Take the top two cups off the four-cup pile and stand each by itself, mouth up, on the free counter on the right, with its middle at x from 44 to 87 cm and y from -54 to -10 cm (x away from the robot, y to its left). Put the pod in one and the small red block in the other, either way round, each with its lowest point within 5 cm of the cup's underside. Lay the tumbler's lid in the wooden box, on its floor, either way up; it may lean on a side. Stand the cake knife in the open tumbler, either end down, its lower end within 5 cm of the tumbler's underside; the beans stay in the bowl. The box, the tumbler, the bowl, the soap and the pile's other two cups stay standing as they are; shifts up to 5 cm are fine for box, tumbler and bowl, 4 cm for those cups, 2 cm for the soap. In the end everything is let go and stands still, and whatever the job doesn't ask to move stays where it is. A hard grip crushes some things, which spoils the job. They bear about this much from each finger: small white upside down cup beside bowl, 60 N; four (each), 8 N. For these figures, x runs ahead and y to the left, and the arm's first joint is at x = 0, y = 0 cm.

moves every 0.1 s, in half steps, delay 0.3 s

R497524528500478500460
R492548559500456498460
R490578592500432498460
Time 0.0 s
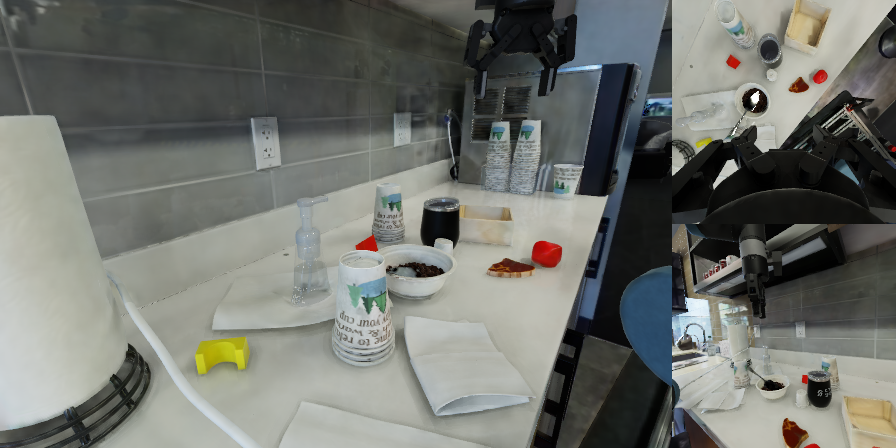C519 R566498383499600502600501492085

R487590606498422498463
R488598614498416498478
R486598614498416498488
R488598614498416498500
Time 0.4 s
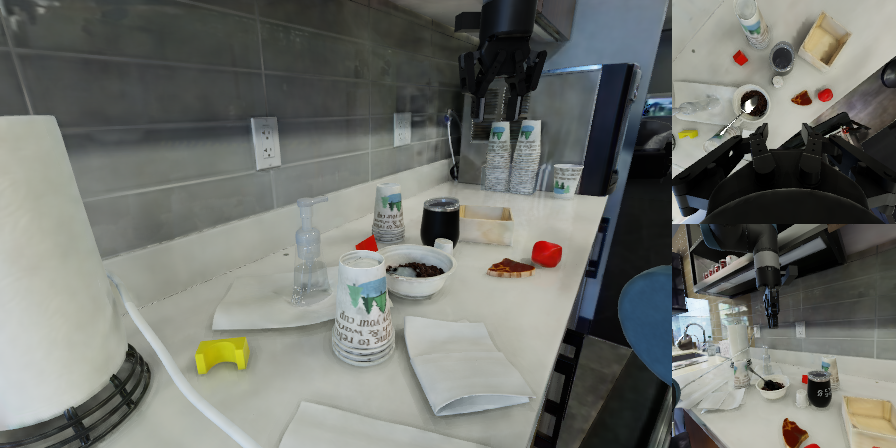C519 R564511400499600502594500534036

R486598614498414498500
R489594616498416498500
R487590616498416498500
R491572598498432498500
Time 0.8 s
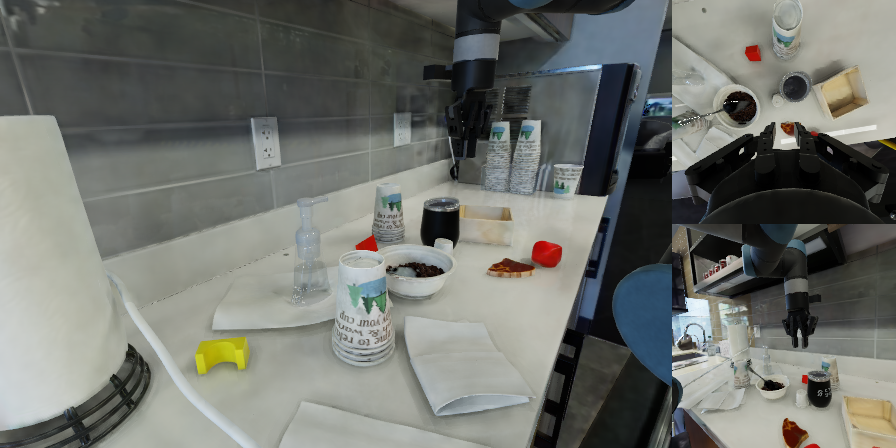C519 R561528422499600501562500578030

R493554579498446498500
R499528542498472500500
R500514518498488500500
hold
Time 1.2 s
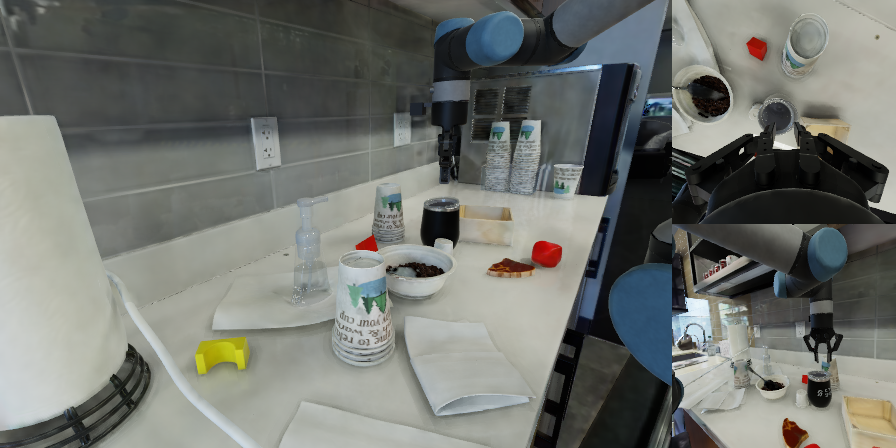C519 R559540439500600500525500597030

hold
hold
hold
hold
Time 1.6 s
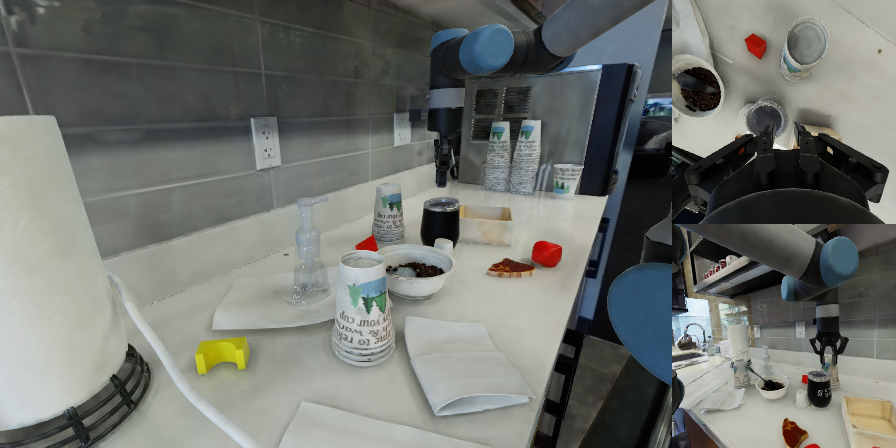C519 R559540440500600500522500597030

R500516498
R498532500
R498538500
R498534500
R498524498
R500520498
R500512496
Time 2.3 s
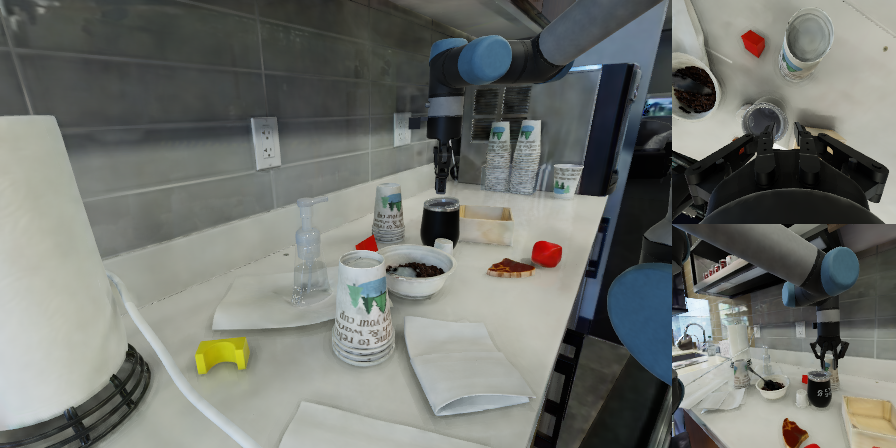C519 R559546441500600500523500597030

R500508496
R498504496
R498504498
hold
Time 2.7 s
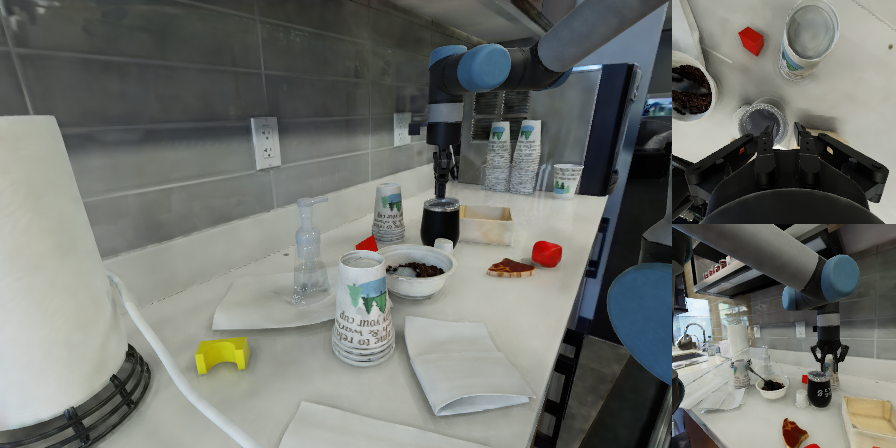C519 R559548441500600500523500597030

hold
hold
hold
R500498498500500500470
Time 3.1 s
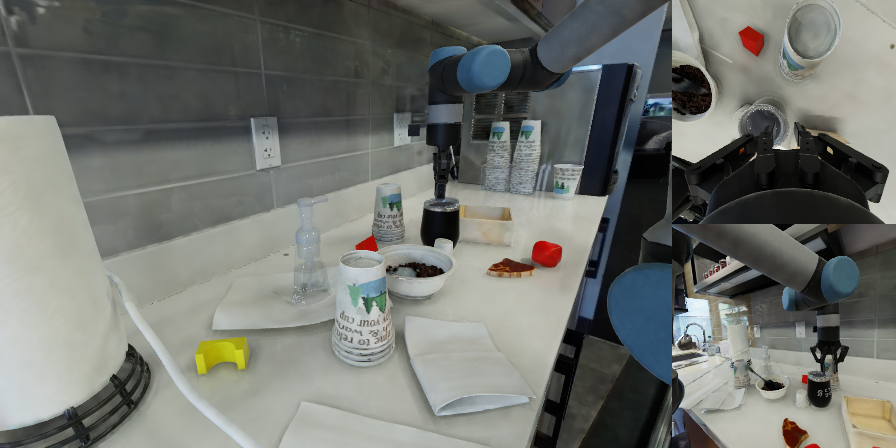C519 R559548441500600499523501597030

R500498498500500500470
R500498500500500500472
R500498500500500500486
R500498500500500500486
R500498500502500500486
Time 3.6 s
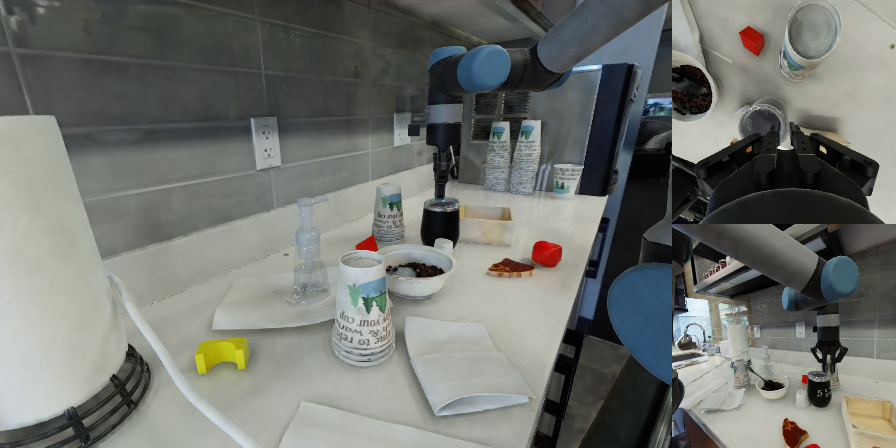C519 R559548440500600500523501597014

R502474502
R504448502500504500490
R542438516500528500490
R577448528500554500490
R617480543502578500490
R632506550500586500490
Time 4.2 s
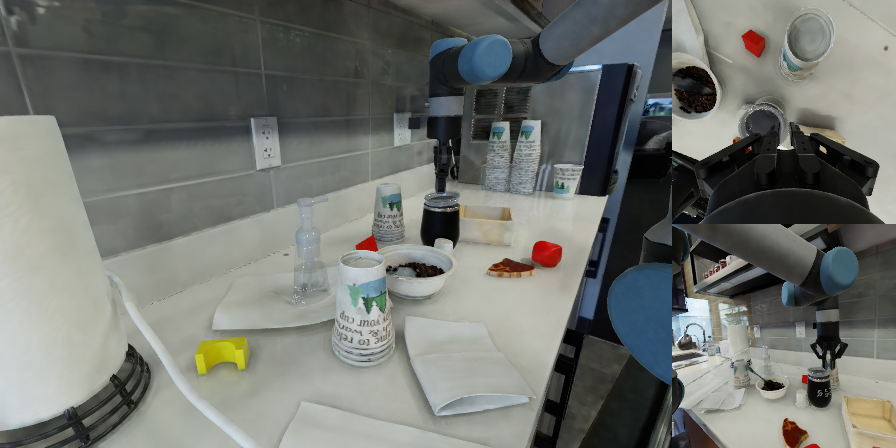C519 R561542441500600499527501596014

R636544549502590500490
R628566546500590500490
R596574534500576500490
R571568526500560500490
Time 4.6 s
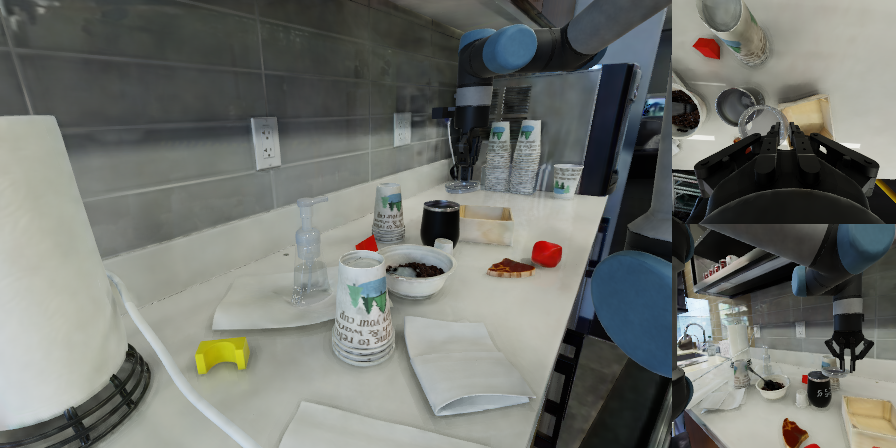C519 R583542449500600500571500570014

R536542512500532500490
R517518506500514500490
hold
hold
